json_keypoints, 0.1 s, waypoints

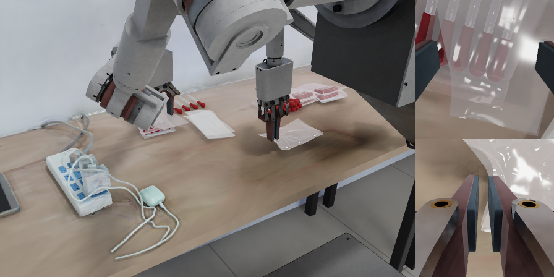R 312 -4 52, -1 -6 -100, -2 -100 6, 7. L 580 184 31, 0 1 -100, 22 -98 -1, 67. Camera -372 612 569, 74 -45 -50, -53 -85 -1
{"right": {"points": [313.3, 3.2, 172.2, 312.1, 9.4, 51.6, 311.5, -17.7, 53.2]}, "left": {"points": [580.2, 183.0, 151.0, 589.8, 141.4, 30.7, 570.7, 226.2, 31.3]}}

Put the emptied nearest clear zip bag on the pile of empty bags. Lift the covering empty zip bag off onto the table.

{"right": {"points": [313.7, 15.5, 187.0, 313.1, 7.4, 66.9, 312.7, -12.3, 69.9]}, "left": {"points": [579.7, 182.7, 163.0, 588.8, 144.6, 42.6, 571.7, 223.0, 43.3]}}
